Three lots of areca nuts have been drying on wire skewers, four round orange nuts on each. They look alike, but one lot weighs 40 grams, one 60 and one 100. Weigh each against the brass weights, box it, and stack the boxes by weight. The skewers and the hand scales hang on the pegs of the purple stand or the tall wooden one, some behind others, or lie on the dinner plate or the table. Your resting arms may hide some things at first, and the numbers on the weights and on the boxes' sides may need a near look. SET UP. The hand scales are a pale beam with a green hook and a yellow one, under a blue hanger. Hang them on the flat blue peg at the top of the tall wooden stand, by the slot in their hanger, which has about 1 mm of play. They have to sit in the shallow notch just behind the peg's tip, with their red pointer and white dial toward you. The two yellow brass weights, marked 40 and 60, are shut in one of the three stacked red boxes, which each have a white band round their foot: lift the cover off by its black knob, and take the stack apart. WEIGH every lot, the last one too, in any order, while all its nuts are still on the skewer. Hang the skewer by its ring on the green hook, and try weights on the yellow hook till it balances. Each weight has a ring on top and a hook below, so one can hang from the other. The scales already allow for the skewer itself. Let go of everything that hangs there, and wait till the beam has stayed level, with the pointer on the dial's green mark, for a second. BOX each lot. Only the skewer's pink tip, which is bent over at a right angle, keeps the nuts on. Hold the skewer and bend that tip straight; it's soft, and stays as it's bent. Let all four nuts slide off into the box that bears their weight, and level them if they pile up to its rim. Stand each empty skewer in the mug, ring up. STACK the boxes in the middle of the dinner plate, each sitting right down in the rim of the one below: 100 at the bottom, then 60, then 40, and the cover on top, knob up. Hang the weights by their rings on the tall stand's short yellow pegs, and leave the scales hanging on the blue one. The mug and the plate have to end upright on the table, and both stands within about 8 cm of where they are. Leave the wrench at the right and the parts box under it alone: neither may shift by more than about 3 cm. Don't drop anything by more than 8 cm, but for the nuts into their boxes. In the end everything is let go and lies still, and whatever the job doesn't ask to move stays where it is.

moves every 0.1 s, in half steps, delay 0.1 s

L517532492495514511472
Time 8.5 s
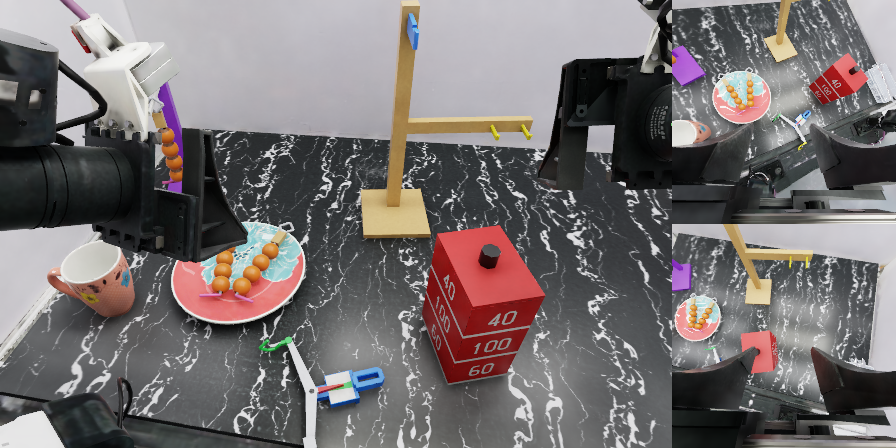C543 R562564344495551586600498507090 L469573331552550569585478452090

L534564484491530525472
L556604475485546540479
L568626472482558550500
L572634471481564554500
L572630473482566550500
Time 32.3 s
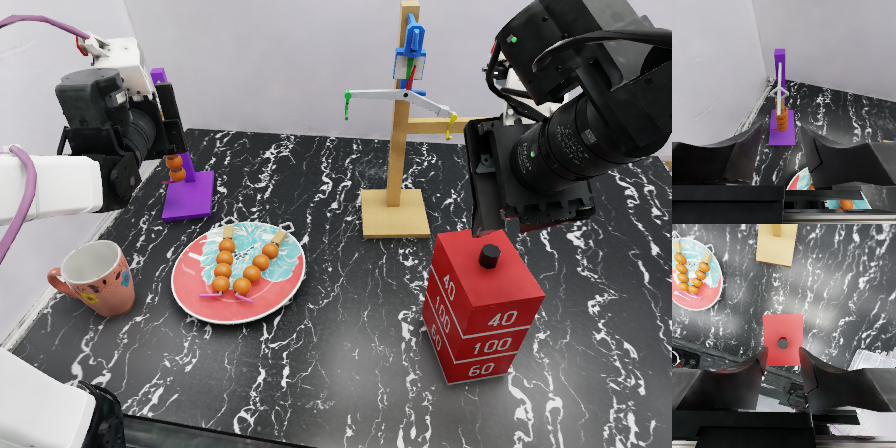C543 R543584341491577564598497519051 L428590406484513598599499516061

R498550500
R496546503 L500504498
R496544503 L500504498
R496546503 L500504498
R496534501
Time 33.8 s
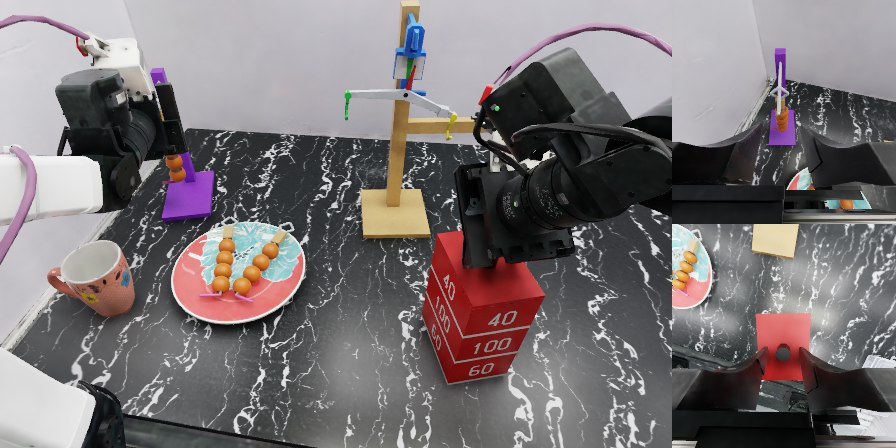C543 R542593341490576564598497519051 L428590405484513598599499516061

R502504498
R502504498
R502504498
R502504498
R502504498
R500504498
R500504498
R500504498498498498460
R502504498498498498460
R502504498498498498460
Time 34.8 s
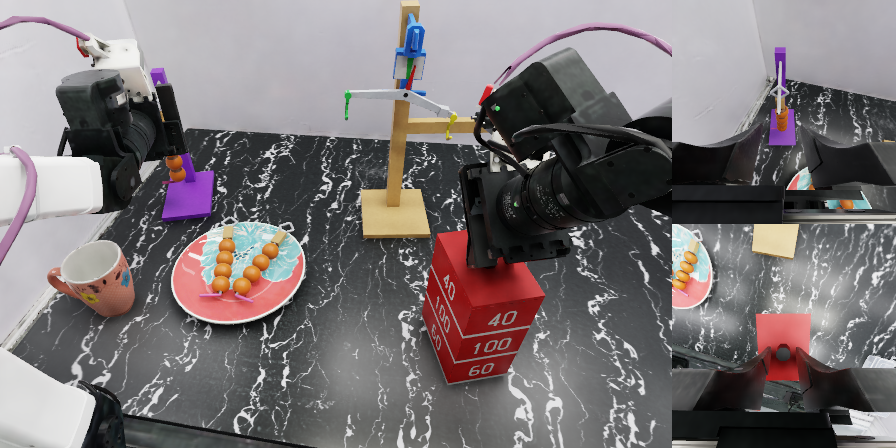C543 R542593341489575565598497520020 L428590405484513598599499516061

R502504498498500498482
R502504498498500498482
R502504498498500498482
R502504498
R502504498
R502496498
R502486500
R502466500
R500446502
R467436522500504500490
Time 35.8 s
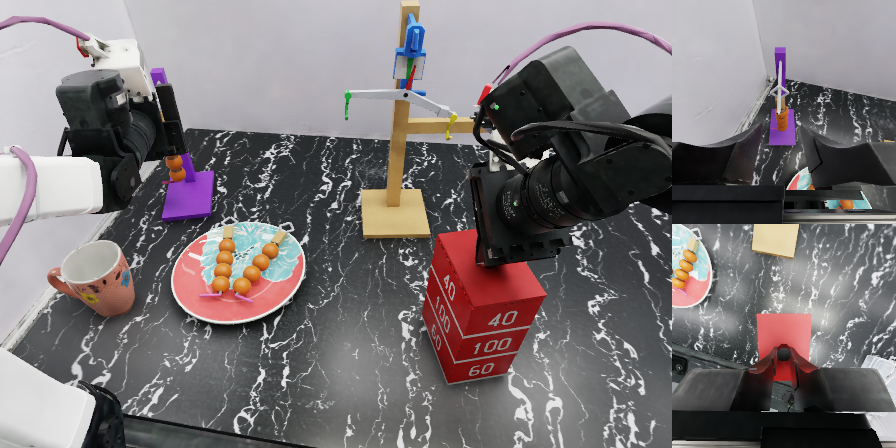C543 R543592341491577563598496520020 L428590405484513598599499516061

R432428548504508502490
R392432577507514505490
R376440592507520505490
R379466598509526505490
R385484599511528505490
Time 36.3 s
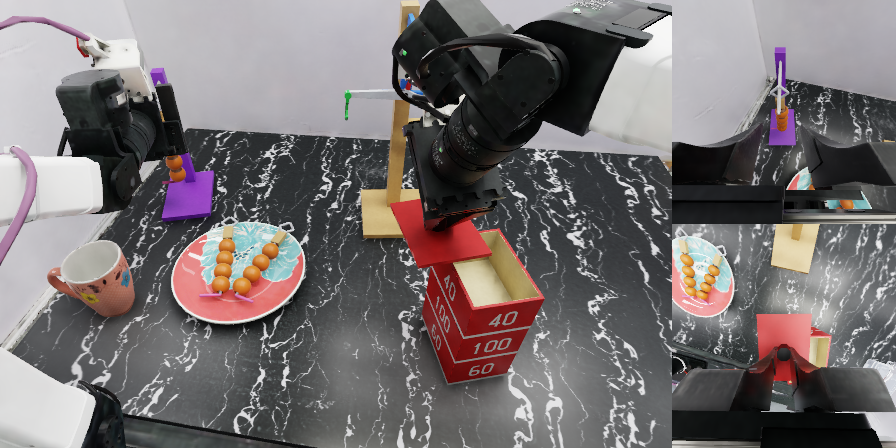C543 R519586355492579561598495519020 L428590405484513598599499516061

R416528580511526505490
R437562569512522503490
R465590552511518505490
R471600553515516508490
R471610555517514510490
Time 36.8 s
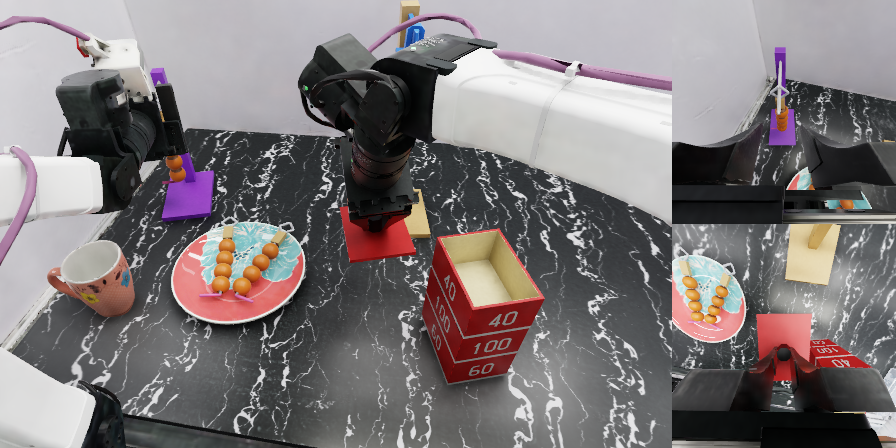C543 R511606361500582558599491513020 L428590405484513598599499516061

R466610562521512513490
R464602566522510515490
R466592566522510515490
R468566561524510515490
R471548553522510515490
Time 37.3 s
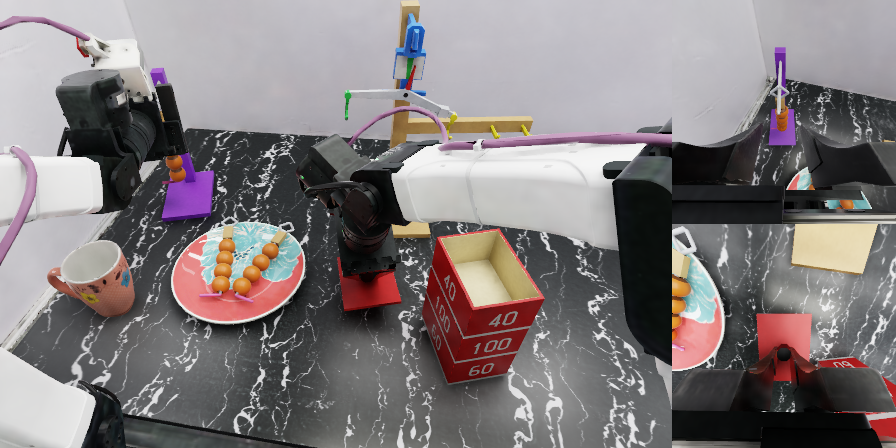C543 R508632364500582557599491513020 L428590405484513598599499516061

R479524544522510515490
R483510542521510513490
R488510535517510510490
R492514529513508508490
R495512524509508505490
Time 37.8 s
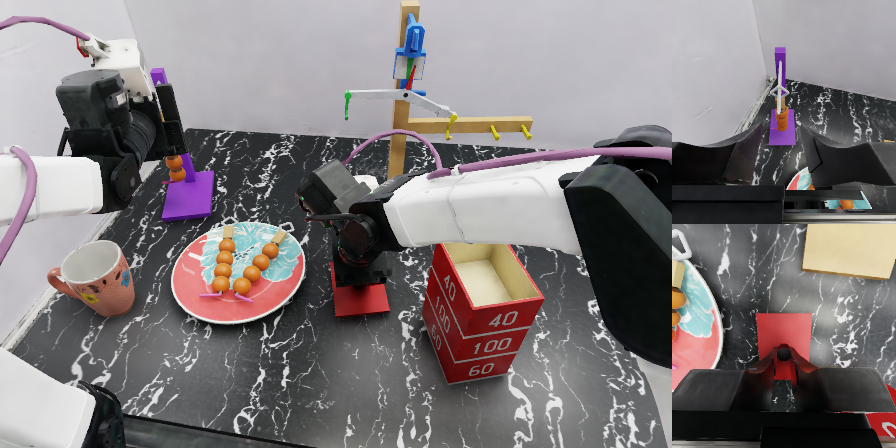C543 R506635367496578562599495512020 L428590405484513598599499516061

R498510520508508503490
R500510516506508503490
R500510516506508503490
R500510516506508503490
R500510516506508503490
R500510516506508501490
R503510512506508501490
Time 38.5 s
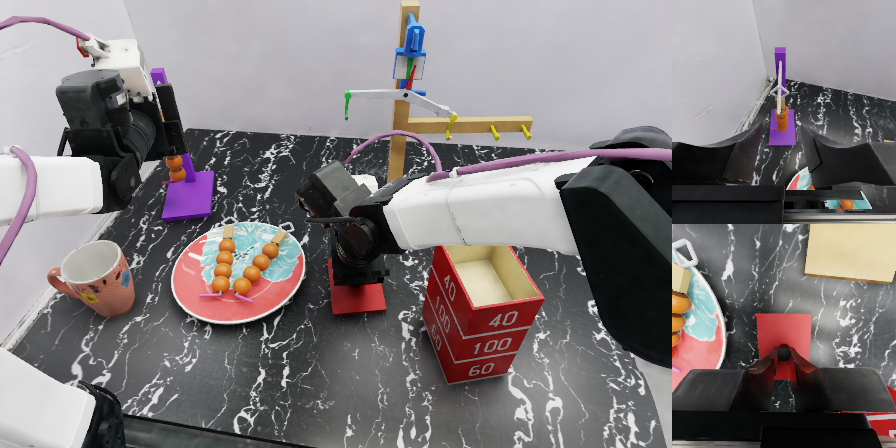C543 R505635369496577564599497511020 L428590405484513598599499516061

R505508509502506498490
R508508503
R508508501
R508508501
R508508499
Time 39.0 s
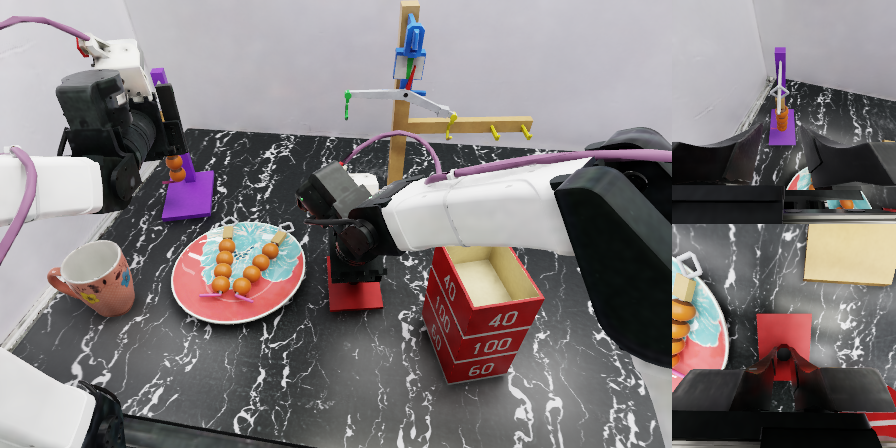C543 R504635370496575566600497509020 L428590405484513598599499516061

R508508499
R508508499
R508508499
R508508499
R508508499
R506508499
R508508499499500496532
R508508499499500496532
R506508499499500496529
R513510492495500493500
R515510490493500493500
R514510488493500493500
